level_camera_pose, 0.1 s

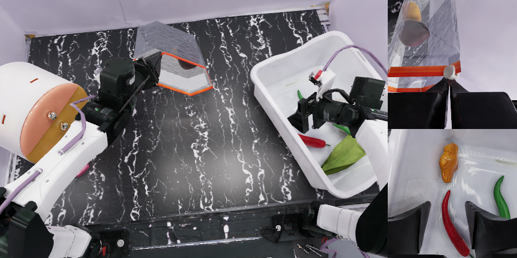R 295 732 323, -58 61 54, 76 17 63, 60. L -107 585 419, 14 39 91, -32 -85 42, 1. Camera 825, -1 94 35, 100 1 0
R574683331442561554576517563060 L473646355514539591468415542001

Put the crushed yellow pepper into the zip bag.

R568690338442559557577516562060 L473646355514539591468415542000
